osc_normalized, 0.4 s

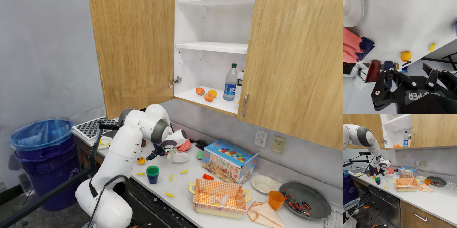R 408 488 88, -44 59 -68, -81 -59 1, 88. Camera -51 -567 938, 47 78 -42, 86 -52 0

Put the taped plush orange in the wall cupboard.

[0.001, 0.001, 0.001, -0.004, -0.008, 0.000, -1.00]
